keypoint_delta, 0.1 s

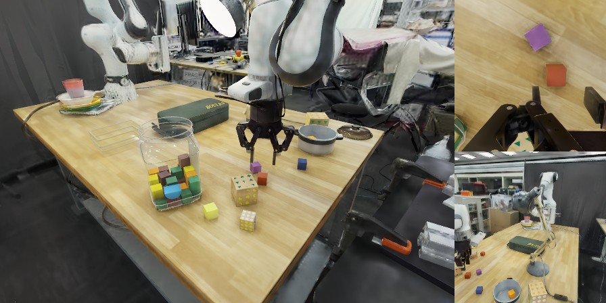R 88 317 526, 1 100 0, 97 -1 -24, 52. Camera 395, -1 49 87, 100 2 0

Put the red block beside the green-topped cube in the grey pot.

R499503500494500500503500499
